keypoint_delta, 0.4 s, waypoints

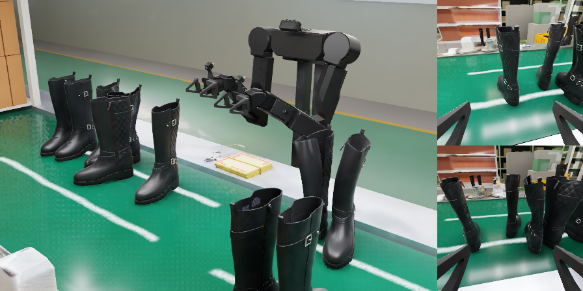R -100 499 2036, -78 13 -61, -62 0 79, 100. L 22 520 1862, -80 13 -58, -59 0 81, 99. Base. Camera 769, 0 34 94, 100 0 0

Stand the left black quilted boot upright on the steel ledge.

R500500500497500504503500497 L500500500502500497497500504 B520501499
